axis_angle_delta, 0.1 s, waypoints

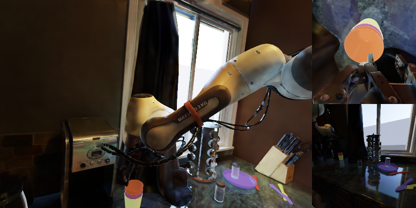R 579 366 167, 22 -1 -98, -49 86 -12, 40. Camera 52 587 523, 86 -51 -9, -50 -86 8

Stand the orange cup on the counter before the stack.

position: 0.0 0.0 -1.6; rotation: 0.78 0.09 -0.62 0.9; gripper: 4.0
